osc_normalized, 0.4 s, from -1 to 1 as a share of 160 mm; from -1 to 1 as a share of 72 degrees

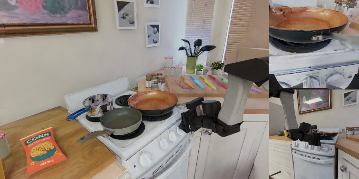R 499 -188 -24, 94 -19 -29, -18 -98 7, 49. Camera 150 441 438, 71 -62 -34, -68 -73 -7

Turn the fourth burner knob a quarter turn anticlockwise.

[0.006, -0.003, 0.007, 0.000, -0.005, -0.004, -0.34]
